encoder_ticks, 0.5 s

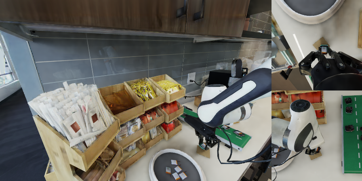R joints -47 -17 41 -158 18 145 83, 377 -59 37, 0 -1 -100, 96 -26 0, 36. Camera 167 491 528, 81 -49 -32, -53 -85 -4
1516,1852,2520,245,2252,3699,2994,36

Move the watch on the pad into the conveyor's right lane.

1442,1960,2444,434,2116,3601,2831,0
